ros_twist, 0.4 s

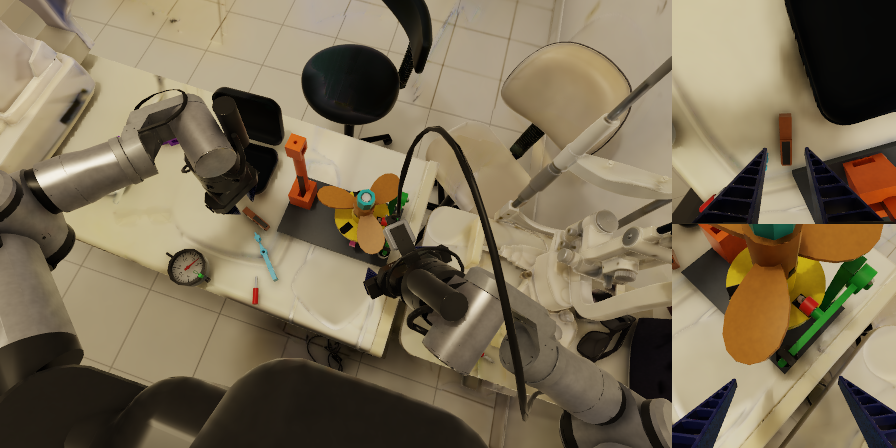R 354 -61 104, 42 37 -83, 68 -73 2, 102. L 386 294 59, 1 5 -100, 93 -37 -1, 40. Camera 163 0 786, 32 10 -94, 31 -95 0

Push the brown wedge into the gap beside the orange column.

right_twist: {linear: {x: 0.000, y: 0.000, z: 0.000}, angular: {x: 0.00, y: 0.00, z: 0.00}}
right_gripper: {position: 0.103}
left_twist: {linear: {x: 0.002, y: 0.006, z: -0.062}, angular: {x: -0.06, y: -0.07, z: 0.01}}
left_gripper: {position: 0.040}
